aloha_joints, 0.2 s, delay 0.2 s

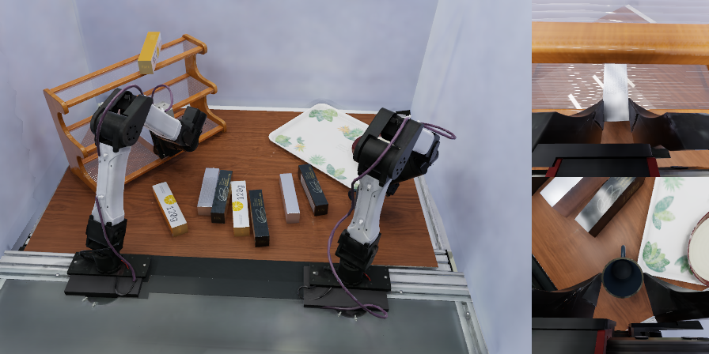R joints -36 92 55 -61 -45 -102, 248 -373 75, 34 62 -71, 88 -48 0, 85. L joints -24 115 65 -4 -62 -51, 441 266 58, 60 70 -39, 76 -65 0, 40. Camera -719 -123 1005, 74 3 -67, 5 -100 1
[-0.411, 2.002, 1.128, -0.064, -1.075, -0.883, 0.46, -0.637, 1.609, 0.967, -1.070, -0.780, -1.776, 0.99]

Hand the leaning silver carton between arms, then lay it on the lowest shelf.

[-0.409, 2.002, 1.120, -0.056, -1.056, -0.871, 0.00, -0.642, 1.607, 0.969, -1.074, -0.788, -1.775, 1.00]
